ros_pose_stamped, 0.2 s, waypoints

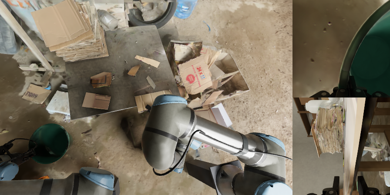R 423 13 439, 73 68 -1, 0 -1 -100, 30. L 313 738 147, 13 -23 -97, 48 -84 26, 4. Camera 258 120 1139, 30 -15 -94, -19 -98 9
right_pose: {position: {x: 0.4226, y: 0.0127, z: 0.4387}, orientation: {x: -0.651, y: 0.281, z: -0.283, w: 0.646}}
right_gripper: {position: 0.0300}
left_pose: {position: {x: 0.3126, y: 0.7384, z: 0.1470}, orientation: {x: 0.958, y: 0.256, z: 0.035, w: 0.127}}
left_gripper: {position: 0.0040}

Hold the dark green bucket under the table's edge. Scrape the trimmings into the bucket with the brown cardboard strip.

right_pose: {position: {x: 0.4233, y: 0.0135, z: 0.4404}, orientation: {x: -0.648, y: 0.280, z: -0.283, w: 0.649}}
right_gripper: {position: 0.0003}
left_pose: {position: {x: 0.3128, y: 0.7386, z: 0.1520}, orientation: {x: 0.958, y: 0.256, z: 0.034, w: 0.126}}
left_gripper: {position: 0.0000}
